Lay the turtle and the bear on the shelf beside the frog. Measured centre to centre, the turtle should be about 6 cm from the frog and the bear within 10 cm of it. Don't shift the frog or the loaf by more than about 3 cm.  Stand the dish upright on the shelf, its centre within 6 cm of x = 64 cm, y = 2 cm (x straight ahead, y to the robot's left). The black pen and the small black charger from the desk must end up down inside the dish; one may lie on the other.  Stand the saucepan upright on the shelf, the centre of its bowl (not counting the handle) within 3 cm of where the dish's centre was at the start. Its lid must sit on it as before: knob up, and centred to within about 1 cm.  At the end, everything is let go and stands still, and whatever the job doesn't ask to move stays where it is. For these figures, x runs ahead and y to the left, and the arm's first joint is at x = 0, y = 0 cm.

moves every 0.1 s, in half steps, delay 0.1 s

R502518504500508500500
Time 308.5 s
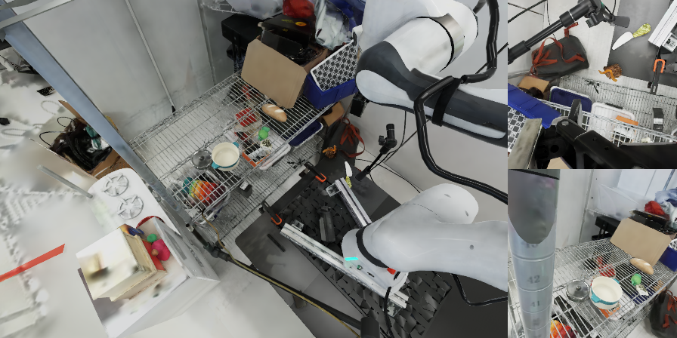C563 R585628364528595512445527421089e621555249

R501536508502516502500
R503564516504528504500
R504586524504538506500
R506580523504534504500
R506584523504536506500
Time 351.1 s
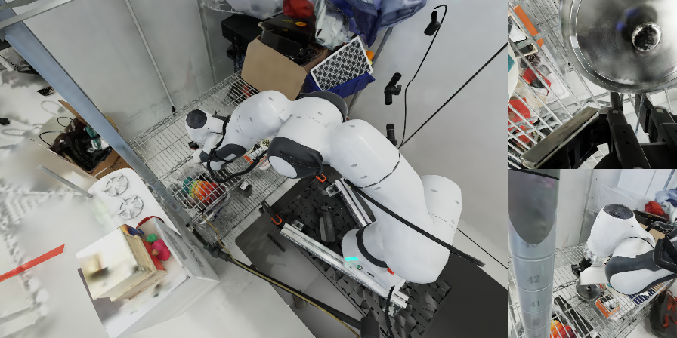C563 R448733395487595529409500458020e536605324

R511500485496450500490
R519504485498462500490
R527508484498472500490
R535506486498484500490
R537504489498492500490
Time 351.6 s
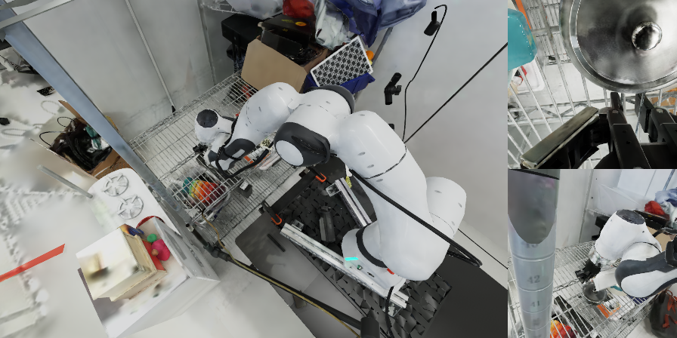C563 R451735392481595524422500438020e540603328

R537500493
R532496496
R526492500
R524494504
R524496506
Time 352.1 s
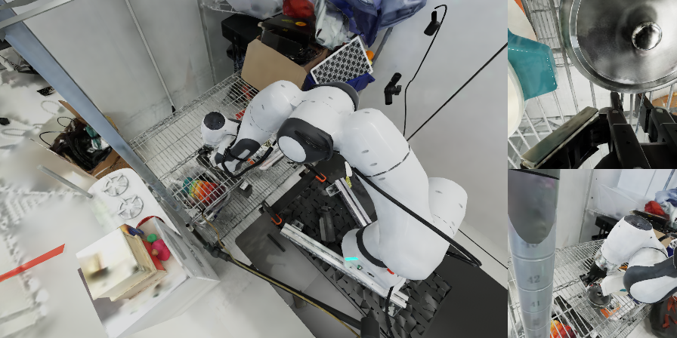C563 R455736391480595523423499437020e541602329

R522498508
R522498508
R518498507
R516500507
R514500507
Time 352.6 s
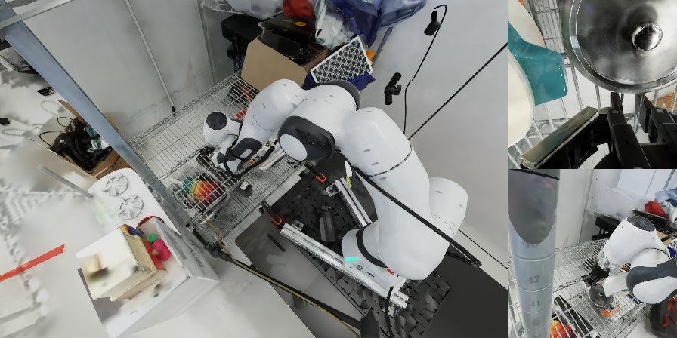C563 R456736391480595523423499437020e542601329

R514500507
R514500507
R514500507
R512500507500500498520
R510500505500500498520
R506500502500500500520
R500500498500500500513
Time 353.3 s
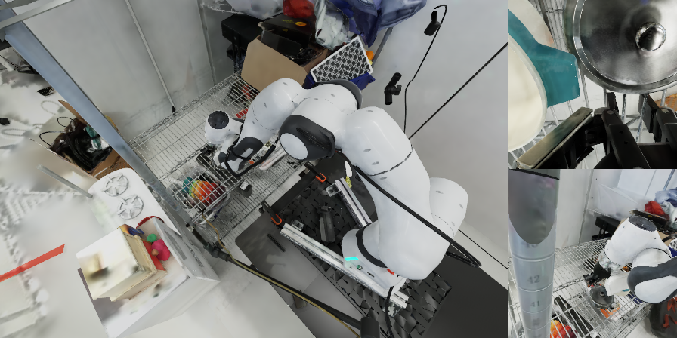C563 R458737392480595523423500437036e542601330

R496498498
R496498498
R496498498
R496498498
R496500498
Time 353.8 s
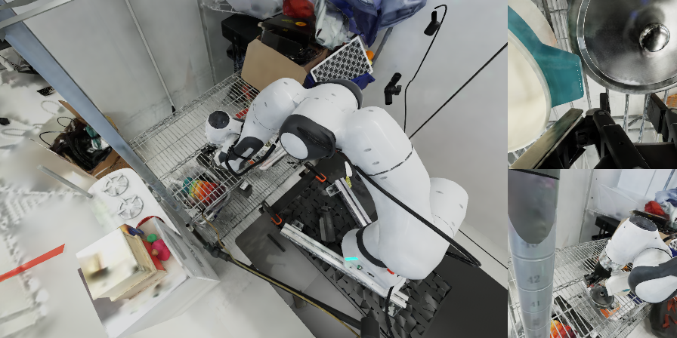C563 R458736392480595523423500437040e543601330

R496500498
hold
hold
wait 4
R502474498498498498500
R502450494498498496500
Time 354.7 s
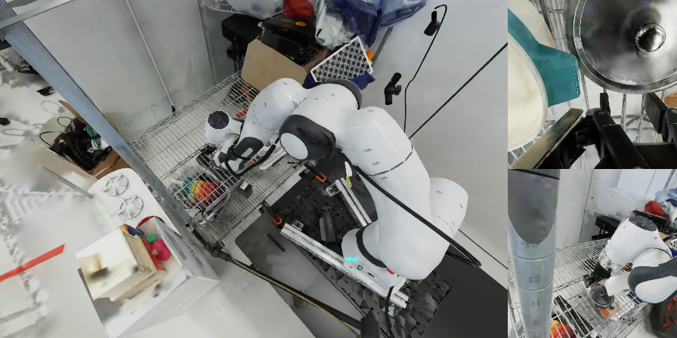C563 R458736392480595523423500436040e543599329

R518414471495494492500
R538388447493492485500
R555400426491490483500
R568422413489490481500
R577446405489490481500
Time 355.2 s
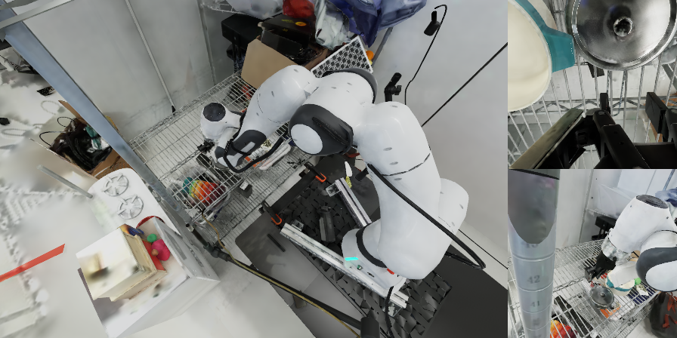C563 R459721385483596521426502433040e547588326

R565470424491492485500
R563478426491492487500
R563480426493492487500
R564478418493492485500
R553480436493494487500
